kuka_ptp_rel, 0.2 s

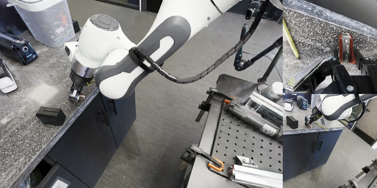R joints -8 65 22 -77 -24 167 -8, 819 161 25, 43 22 -87, -44 90 1, 29. Camera 400 382 535, 30 -54 -79, -87 -49 0

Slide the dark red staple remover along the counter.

PTP_REL {A1 -0.11, A2 -0.01, A3 0.07, A4 -0.15, A5 -0.01, A6 0.24, A7 -0.02}
GRIP(0.4)
